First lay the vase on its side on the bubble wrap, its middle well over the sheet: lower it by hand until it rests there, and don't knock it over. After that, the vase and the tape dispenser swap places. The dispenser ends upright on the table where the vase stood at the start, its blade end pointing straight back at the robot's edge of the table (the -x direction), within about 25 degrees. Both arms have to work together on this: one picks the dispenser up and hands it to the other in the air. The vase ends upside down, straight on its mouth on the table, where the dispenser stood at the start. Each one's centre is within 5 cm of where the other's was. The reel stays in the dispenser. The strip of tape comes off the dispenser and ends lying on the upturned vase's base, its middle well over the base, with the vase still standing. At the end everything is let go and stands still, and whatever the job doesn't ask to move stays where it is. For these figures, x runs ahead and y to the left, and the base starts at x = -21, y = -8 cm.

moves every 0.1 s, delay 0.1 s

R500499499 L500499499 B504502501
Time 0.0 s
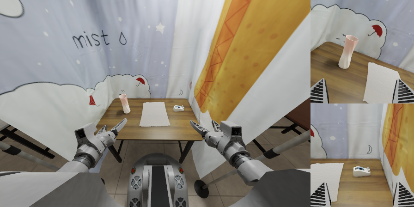C539 R570605338499536593600501501119e552562175 L444607336500538593594468513119e459564174 E500539

B509505500
B513507500
B516509500
B518510500
B519511500
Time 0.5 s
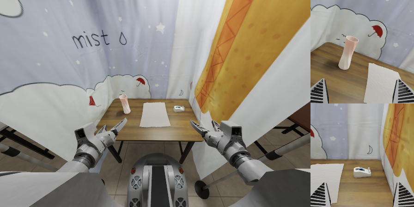C539 R568604330500536593600501500119e549561167 L442605330501537593594468512119e456563167 E500539

B520511500
B520511500
B520511500
B520511500
B520511500
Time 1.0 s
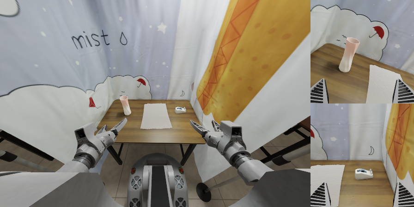C539 R567605334500536593600501499119e547562171 L441606334501538593594468512119e454564171 E500539

B520511500
B519511500
B519511500
B519512500
B519512500
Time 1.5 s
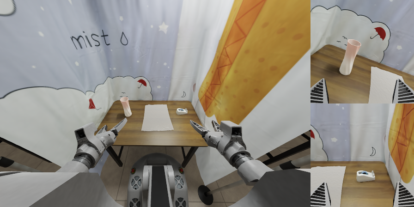C539 R567604335500536593600501500119e548561172 L441605334501538593594468512119e454563171 E500539

B520512500
B520511500
B520511500
B520511500
B520511500
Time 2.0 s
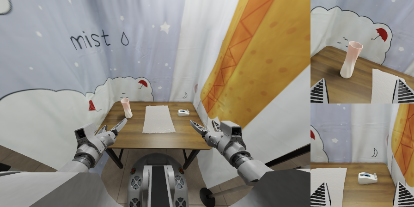C539 R568602337498536593600501502119e552559174 L441604334499538593594468514119e458561171 E500539

B520511500
B520511500
B520511500
B519511500
B519511500
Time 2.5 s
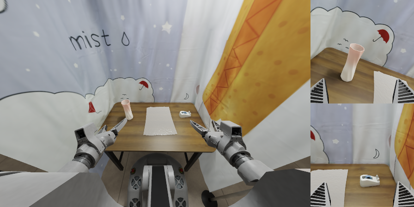C539 R571605334499536593600501500119e553562170 L444606332500538593594468513119e459563169 E500539

B519512500
B519512500
B520512500
B520511500
B520511500
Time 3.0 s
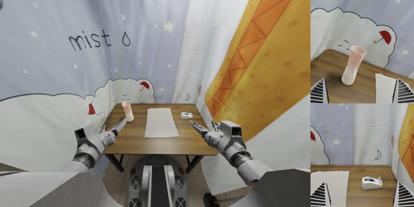C539 R570604338498536593600501501119e554561175 L444606335499538593594468514119e460563173 E500539

B520511500
B520511500
B519511500
B519511500
B519511500
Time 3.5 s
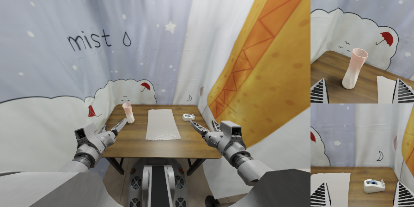C540 R567602334499536593600501501119e550559170 L441604331500538593594468514119e456561169 E500539

B520511500
B520511500
B520511500
B520512500
B520512500
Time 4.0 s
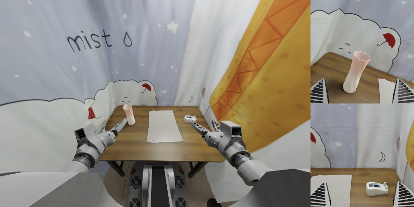C539 R568602335501536593600501499119e547559172 L441603335501538593594468512119e454560172 E500539

B520512500
B520511500
B519511500
B519511500
B519511500
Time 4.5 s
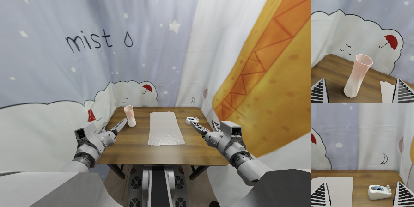C539 R567604337499536593600501500119e549561174 L441605335500538593594468513119e456562173 E500539

B519511500
B515509500
B511507500
B507504500
B504503500
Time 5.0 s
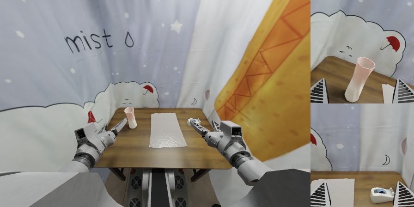C538 R568600336501536593600501499119e547557173 L441601337502538593594468511119e453558174 E500539

hold
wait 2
L501506504502500501500
L501512508503501503500
L503525518507502506500e470519509
L506533527511503509500e464529517
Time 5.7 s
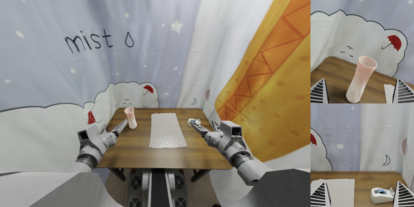C538 R568600336501536593600501499119e547557173 L441607339501534594595471510119e451563177 E500539

L508541531512504511500
L507542534513504511500
L508542536514504511500
L508541537514504511500e483546552
L508537535514504510500e483542557
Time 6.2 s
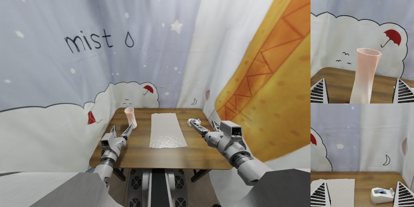C538 R568600336501536593600501499119e547557173 L444631354502514599599488500119e441580193 E500539

L507534533513504510500
L506523526510503507500
L504512520507502505500
L503503511504501503500
L502499506
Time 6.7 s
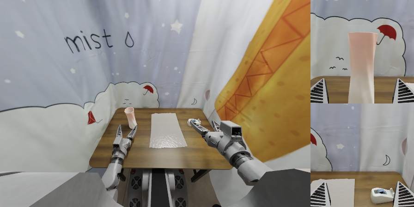C538 R568600336501536593600501499119e547557173 L446643364505501600600500495119e437593212 E500539

L501497502
L501497501
L501498501
L501498501
L501498501
hold
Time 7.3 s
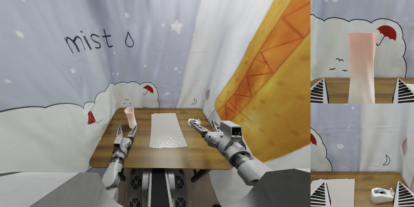C538 R568600336501536593600501499119e547557173 L446643364505500600600500495119e437594216 E500539

hold
L502501515500501500494
L503504530500501500494
L502504523500500500493
L502503524500500500488
L502505530499500500488
L503504531500500500490
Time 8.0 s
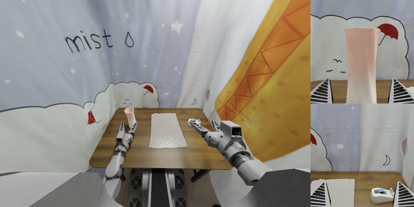C538 R568600336501536593600501499119e547557173 L447644377505500600600501495099e437597224 E500539

L502502523500500499488
L502500518500500499490
L501500510500500500488
L501501504500500500488
L501502500499500500488
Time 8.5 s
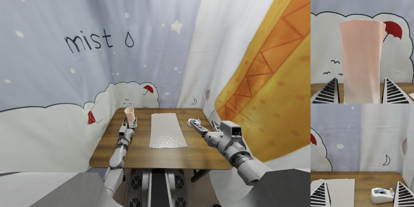C538 R568600336501536593600501499119e547557173 L447644384505500600600500495074e437598231 E500539

L502501500500500500488
L502501499500500500488
L501501499500500499488
L501501500499500499494
L501501500499500500494
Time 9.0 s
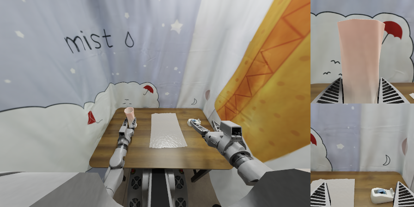C538 R568600336501536593600501499119e547557173 L447644385505500600600500495064e437598231 E500539

L501492499500500500494
L500483499500500500504
L500478499
L500479499
L500488499
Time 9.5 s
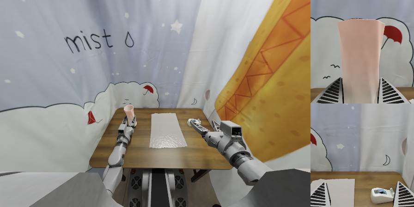C538 R568600336501536593600501499119e547557173 L447637385505500600600500495064e437598227 E500539

L500496499
hold
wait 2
R500503505499499498500 L507500499498502502500
R500506510498499496500 L513501499496504505500
R500509522497497492500 L525502498493508510500
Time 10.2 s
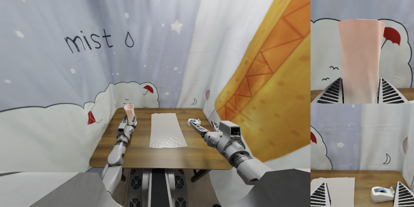C538 R569602337501538592600498499119e550563177 L450636385508503600600503492064e436597224 E500539

R498513531495495490500 L533503497490510514500
R498515540494494487500 L538503497488512516500
R498516546494493484500 L538503497487512516500
R498517549494492483500 L538503497487512516500
R499517549494493483500 L538502497488512517500
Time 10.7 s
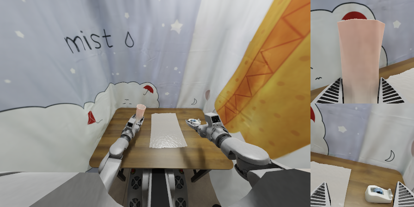C538 R568613354502550587596476511119e565585200 L471639383524528593591525469064e433596223 E500539

R501517549493493483500 L538501499488512517500
R503516549493493483500 L537499501488512516500
R504515550494493483500 L536497502488512516500
R504515549494494483500 L535496504489512517500
R506515550493494483500 L532497506490512517500
